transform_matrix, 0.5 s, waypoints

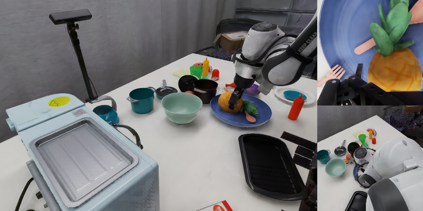R 555 -189 49, 17 -19 -97, -5 98 -21, 89. Camera 312 576 512, 57 -62 -54, -75 -66 -3
matrix: -0.985 -0.047 0.167 0.555 -0.080 0.978 -0.195 -0.189 -0.154 -0.205 -0.967 0.049; gripper: 0.089

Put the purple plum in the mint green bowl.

matrix: -0.993 -0.085 0.084 0.542 -0.097 0.985 -0.144 -0.232 -0.071 -0.151 -0.986 0.106
